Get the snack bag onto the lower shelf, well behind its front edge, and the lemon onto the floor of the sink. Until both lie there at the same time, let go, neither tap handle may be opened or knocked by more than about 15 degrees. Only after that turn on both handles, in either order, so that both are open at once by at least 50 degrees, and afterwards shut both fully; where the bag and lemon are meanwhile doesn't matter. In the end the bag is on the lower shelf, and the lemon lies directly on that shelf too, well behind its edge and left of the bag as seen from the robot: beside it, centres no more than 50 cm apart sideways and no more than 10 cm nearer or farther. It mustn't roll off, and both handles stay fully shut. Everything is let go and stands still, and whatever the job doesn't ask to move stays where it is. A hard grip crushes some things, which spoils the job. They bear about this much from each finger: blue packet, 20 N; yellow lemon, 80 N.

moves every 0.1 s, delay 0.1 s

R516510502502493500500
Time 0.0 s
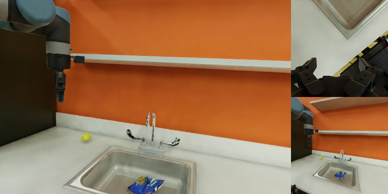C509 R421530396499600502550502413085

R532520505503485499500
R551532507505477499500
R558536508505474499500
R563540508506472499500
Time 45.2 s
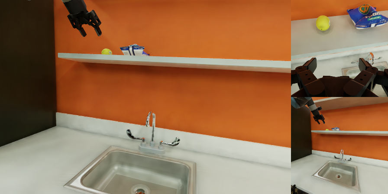C509 R435462446530572562590501456085

hold
hold
hold
hold
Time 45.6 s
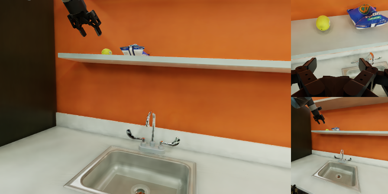C509 R435462446530572562590501456085

done
